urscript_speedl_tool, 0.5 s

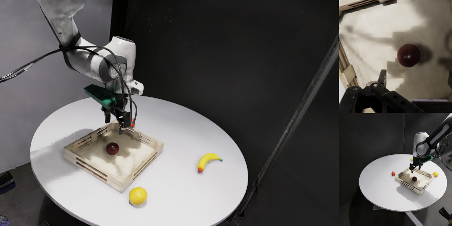R -117 480 718, 0 100 -1, -75 1 66, 88. Camera 612, 10 45 89, 98 -22 0

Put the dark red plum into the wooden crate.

speedl(in_tool([0.001, 0.000, 0.000, 0.00, 0.01, 0.00]), a=5)
rq_move(1)
